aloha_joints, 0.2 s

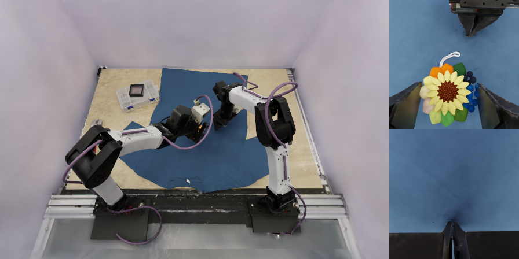R joints 24 127 95 -57 0 72, 360 -106 14, 0 1 -100, -73 -68 0, 0. L joints -43 97 51 10 3 0, 316 -7 83, 54 -59 -60, -72 -69 3, 65. Camera -110 11 855, 48 0 -88, 0 -100 0
[-0.746, 1.702, 0.898, 0.169, 0.046, 0.009, 0.73, 0.415, 2.220, 1.661, -0.998, -0.007, 1.250, 0.00]

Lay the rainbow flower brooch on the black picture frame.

[-0.639, 1.615, 0.900, 0.105, 0.062, 0.052, 0.27, 0.416, 2.230, 1.665, -1.008, -0.001, 1.252, 0.00]
